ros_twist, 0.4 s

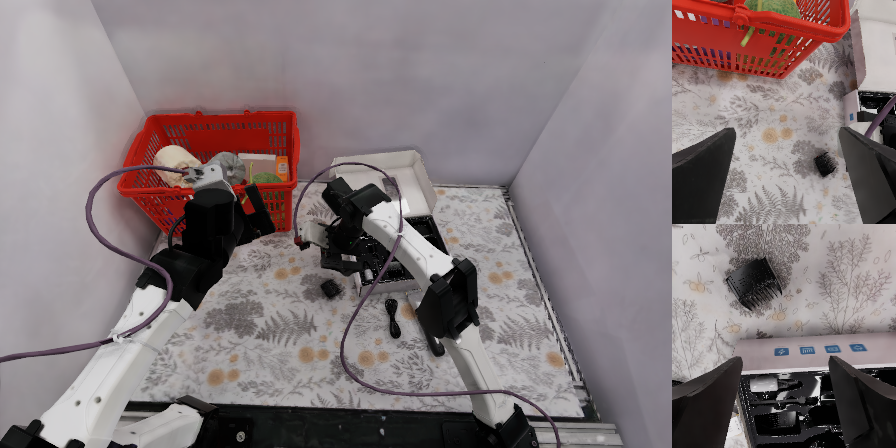R 386 14 102, 0 33 -94, 99 13 4, 72. L 356 222 302, 91 3 -41, 15 -95 28, 85. Camera -86 41 858, 62 -1 -79, 2 -100 2

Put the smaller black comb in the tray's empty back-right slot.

right_twist: {linear: {x: -0.036, y: 0.062, z: -0.101}, angular: {x: 0.16, y: 0.08, z: 0.72}}
right_gripper: {position: 0.072}
left_twist: {linear: {x: 0.000, y: 0.000, z: 0.000}, angular: {x: 0.00, y: 0.00, z: 0.00}}
left_gripper: {position: 0.085}
